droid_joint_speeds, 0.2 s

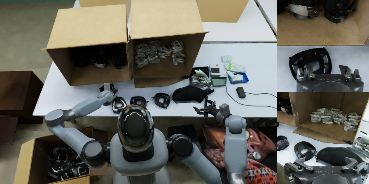R joints -128 51 109 123 50 -34 -51, 306 -451 259, 76 30 -57, 38 -92 3, 103. L joints 166 42 -115 -101 -112 14 -52, 620 174 63, 67 -4 -74, -5 -100 0, 70. Camera -189 -1 1303, 52 -4 -85, -11 -99 -2

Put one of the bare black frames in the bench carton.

[0.00, 0.00, 0.00, 0.00, 0.00, 0.00, 0.00, 0.00, -0.32, 0.09, 0.51, 0.10, -0.19, -0.29, 0.12, 0.34]
